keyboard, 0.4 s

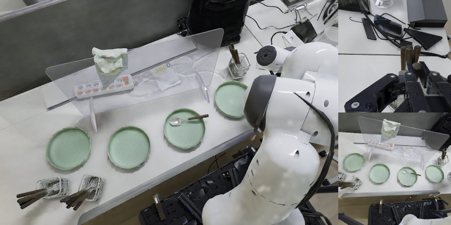R 553 824 566, 66 67 33, 45 0 -89, 15. Camera 1039, 0 92 38, 100 0 0

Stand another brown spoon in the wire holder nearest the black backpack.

> x15
